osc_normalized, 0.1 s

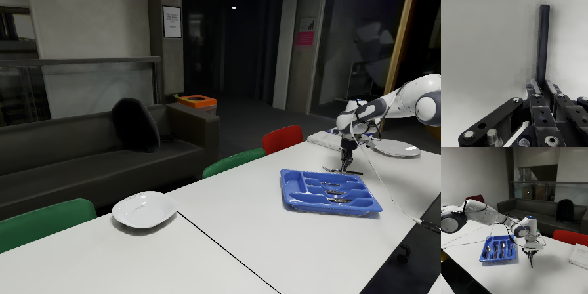R 669 -379 21, 0 0 -100, -66 75 0, 11. Camera 81 898 615, 72 -59 -37, -63 -78 3

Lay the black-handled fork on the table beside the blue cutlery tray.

[-0.010, -0.010, 0.004, 0.003, -0.004, -0.017, 0.45]
